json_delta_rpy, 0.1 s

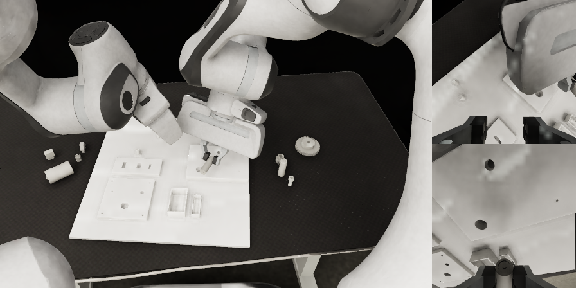R 444 -31 84, -47 31 -82, -50 -87 -5, 14. L 499 83 141, 19 -30 -93, -82 -57 1, 31. Camera -122 3 726, 69 -5 -73, -7 -100 0

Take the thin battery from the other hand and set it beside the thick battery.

{"right": {"position": {"x": 9.6, "y": 8.7, "z": 4.0}, "rotation": {"roll": 0.4, "pitch": 0.7, "yaw": -2.9}, "grip": 0.00}, "left": {"position": {"x": -0.3, "y": 0.4, "z": 0.0}, "grip": 0.44}}
